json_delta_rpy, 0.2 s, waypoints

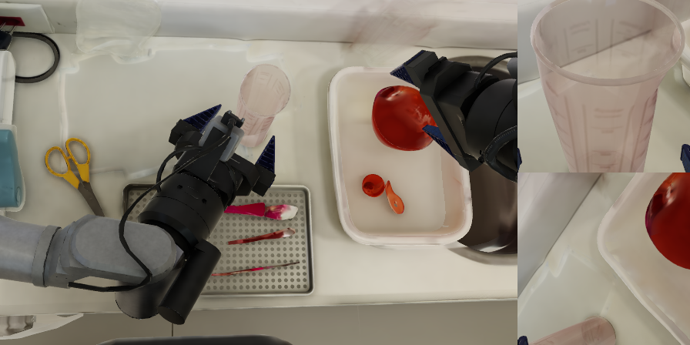R 421 -312 242, 57 10 -82, -61 -61 -50, 91. L 436 -107 105, 81 -49 -33, -52 -85 -1, 91. Camera 159 -22 837, 27 -14 -95, -3 -99 13

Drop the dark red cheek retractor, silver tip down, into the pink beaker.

{"right": {"position": {"x": 0.0, "y": 0.0, "z": -0.3}, "rotation": {"roll": 0.0, "pitch": 0.0, "yaw": -0.1}, "grip": 0.89}, "left": {"position": {"x": -34.0, "y": 7.0, "z": 28.3}, "rotation": {"roll": 4.4, "pitch": 3.6, "yaw": -5.8}, "grip": 0.85}}
